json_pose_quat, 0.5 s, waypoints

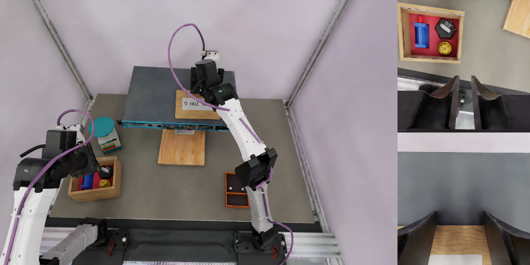R 531 -75 332, 89 5 -46, 3 -100 -5, 70. L 184 295 273, 59 2 -81, 27 -95 17, 19. Camera -140 -46 964, 57 -1 -82, 2 -100 3
{"right": {"position": [0.531, -0.075, 0.332], "rotation": [0.028, -0.855, -0.002, -0.519], "gripper": 0.070}, "left": {"position": [0.184, 0.295, 0.273], "rotation": [0.039, 0.938, 0.157, 0.305], "gripper": 0.019}}

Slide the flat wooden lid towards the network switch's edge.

{"right": {"position": [0.503, -0.083, 0.326], "rotation": [0.004, -0.859, 0.033, -0.510]}, "left": {"position": [0.185, 0.295, 0.273], "gripper": 0.018}}
